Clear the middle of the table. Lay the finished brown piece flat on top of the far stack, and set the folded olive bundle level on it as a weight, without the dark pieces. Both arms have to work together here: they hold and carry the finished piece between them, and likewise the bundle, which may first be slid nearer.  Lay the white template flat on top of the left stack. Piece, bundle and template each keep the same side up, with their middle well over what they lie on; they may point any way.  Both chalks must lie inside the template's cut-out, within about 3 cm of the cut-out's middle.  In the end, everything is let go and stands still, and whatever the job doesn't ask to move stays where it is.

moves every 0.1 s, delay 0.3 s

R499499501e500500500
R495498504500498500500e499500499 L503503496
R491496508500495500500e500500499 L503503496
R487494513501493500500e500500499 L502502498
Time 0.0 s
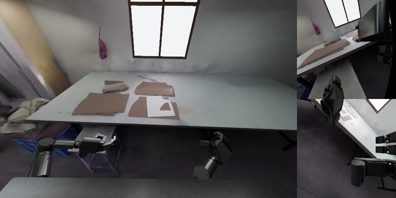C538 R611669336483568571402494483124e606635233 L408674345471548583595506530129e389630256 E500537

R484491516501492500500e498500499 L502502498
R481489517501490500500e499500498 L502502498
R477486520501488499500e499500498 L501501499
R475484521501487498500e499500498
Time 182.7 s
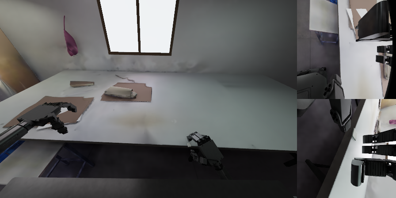C538 R576663326464577552487551415047e639624228 L382611334517599502460505592123e329540252 E500537

hold
hold
hold
hold
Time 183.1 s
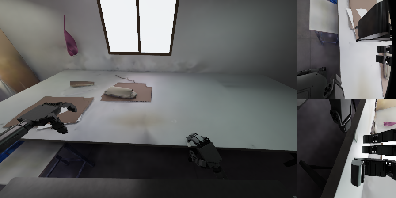C538 R575663326462574556486555417047e635626232 L382611334517599502460505592123e329540252 E500537

R500503502500500500493
R500507504500500500493
R500505506500500500495
R499501507e502499513
R500500507500500500494e503498514
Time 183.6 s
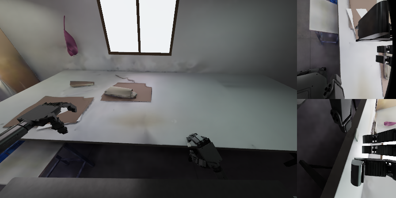C538 R575664327463574556486555418042e635626233 L382611334517599502460505592123e329540252 E500537

R501501507500500500495
R500501504
hold
hold
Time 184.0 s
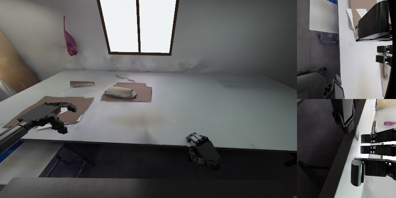C538 R575665330462574556486555418031e635626237 L382611334517599502460505592123e329540252 E500537

hold
R498500501
R497500501
R498500500500500500494
R500500500500500500494
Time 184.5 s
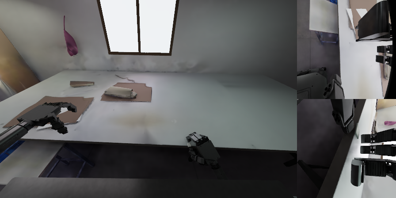C538 R575665330463574556486555418031e635626238 L382611334517599502460505592123e329540252 E500537

hold
hold
hold
R500500500500500500494
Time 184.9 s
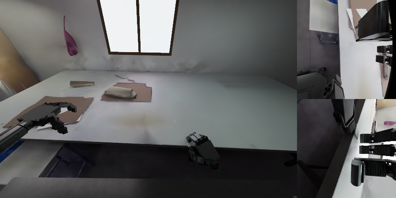C538 R574665331462574556486555418024e634626238 L382611334517599502460505592123e329540252 E500537

R500500500500500500494
hold
hold
hold
R500501500500500500494
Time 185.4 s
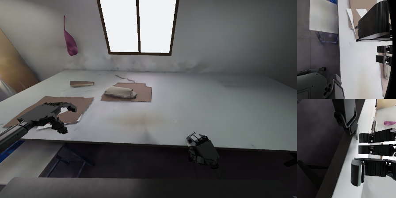C538 R574665331462574556486555418018e634626238 L382611334517599502460505592123e329540252 E500537

R500501500500500500494
hold
hold
hold
hold
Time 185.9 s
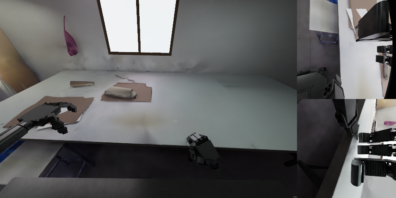C538 R574665331462574556486555418012e634626238 L382611334517599502460505592123e329540252 E500537

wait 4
R500501500
R500501500500500500495
R500501501500500500495
hold
hold
hold
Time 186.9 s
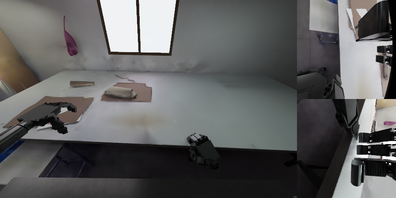C538 R574665331462574556486555418007e634626238 L382611334517599502460505592123e329540252 E500537

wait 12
R500501500500500500494
R500501500500500500494
hold
hold
hold
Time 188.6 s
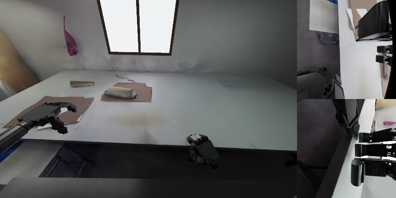C538 R574665331462573556486555418000e634626238 L382611334517599502460505592123e329540252 E500537

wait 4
R500499500
R500497501
R500496502
R500497502
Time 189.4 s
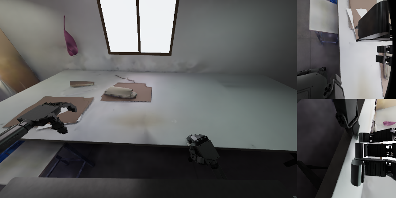C538 R574665331462573556486555418000e634626238 L382611334517599502460505592123e329540252 E500537

R500497503
R500496503
R500496503
R500497503
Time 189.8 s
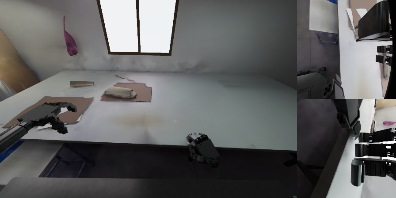C538 R574663332462573556486555418000e635626238 L382611334517599502460505592123e329540252 E500537

R500498502
Re503498504
Re502499504
hold
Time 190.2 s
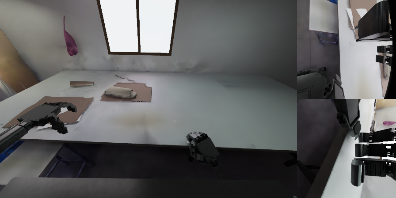C538 R574662333462574556486555418000e636626238 L382611334517599502460505592123e329540252 E500537

hold
hold
hold
hold
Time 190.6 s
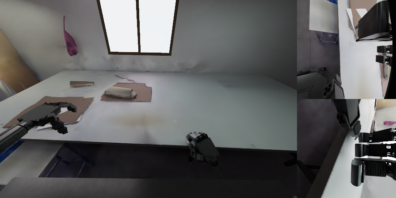C538 R574662333462574556486555418000e636625239 L382611334517599502460505592123e329540252 E500537

R497497505
R493495511
R491494512
R490494512
R487496513
R484496513
R483496513
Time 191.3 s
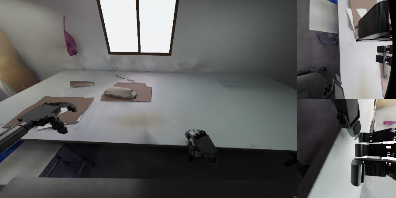C538 R571660337462574556486555418000e635625241 L382611334517599502460505592123e329540252 E500537

R483497513
R483497513
R483496513
R490498507
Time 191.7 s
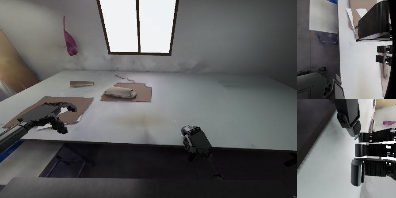C538 R565658343462574556486555418000e631627245 L382611334517599502460505592123e329540252 E500537

R497500501
hold
hold
R482492502497500499500
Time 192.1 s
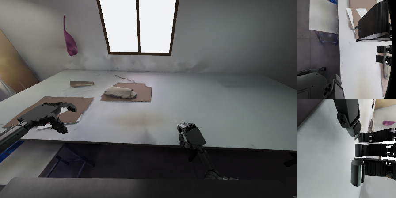C538 R559656347462574556486555418000e627628248 L382611334517599502460505592123e329540252 E500537

R464485503494500498500
R457483502493499498500
R457482502493500498500
R457482502493500499500e469511489
R457483502492499499500
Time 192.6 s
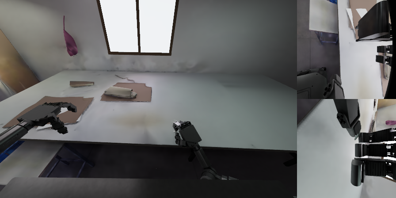C538 R552653348464577553487552416000e626629247 L382611334517599502460505592123e329540252 E500537

R457483503493500498500
R456482502493500499500
R456481502492499500500
R456481502492499500500
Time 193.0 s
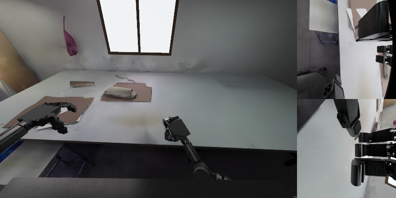C538 R533646350468583545489544411000e613633244 L382611334517599502460505592123e329540252 E500537

R455480502493500500500
R456479503492500502500e475492524
R472486501494500503500e535511544
R487507496493498498500e537513533
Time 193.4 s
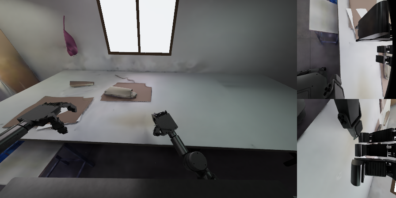C538 R513638351473590535491534406000e584633237 L382611334517599502460505592123e329540252 E500537

R496509496496498499500e514505511 L500502500
R499502499
hold
hold
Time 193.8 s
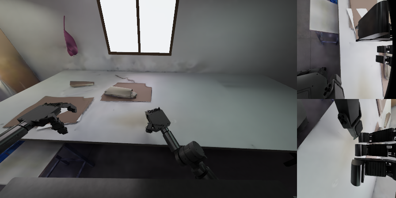C538 R504633352472591530490529405000e577631241 L381612334517599501460506592123e329540252 E500537

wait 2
R498506502
R497511504
R498509503
R497508503
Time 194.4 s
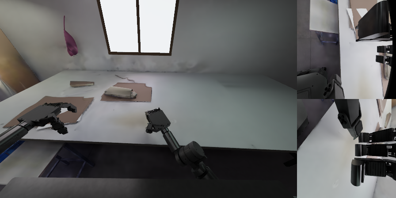C538 R504634352472591529491528404000e577631241 L381612334517599501460506592123e329540252 E500537

R496512504
R497509503
R497507502e532513522
R495510503e552522533
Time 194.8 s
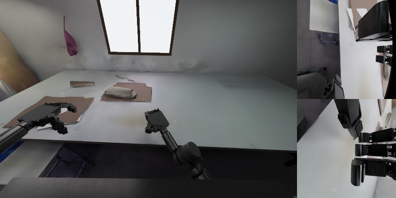C538 R503638353472591530491528404000e569629237 L381612334517599501460506592123e329540252 E500537

R496510503e557521537
R497508504499501504500e556518538
R499509506499501504500e553516538
R502511507498502503500e550513536
